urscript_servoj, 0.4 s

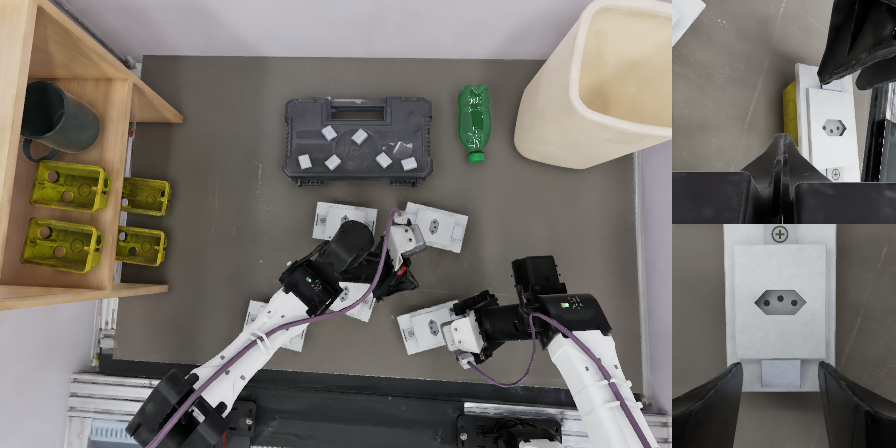R joints 5 91 57 -67 -43 -107, 220 -190 79, -22 67 -71, 95 31 0, 50. L joints -40 115 74 4 46 -10, 294 -100 105, -3 -91 -42, -79 -23 56, 0. Camera 314 -1 861, 11 6 -99, 4 -100 -6
servoj([0.0852, 1.5864, 1.0001, -1.1724, -0.7552, -1.8674]) # right
rq_move(110) # right
servoj([-0.6959, 1.9996, 1.2908, 0.0681, 0.8015, -0.1693]) # left
rq_move(255) # left

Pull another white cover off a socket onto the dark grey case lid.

rq_move(111) # right
servoj([-0.7930, 2.0398, 1.2432, 0.3013, 0.9392, -0.3403]) # left
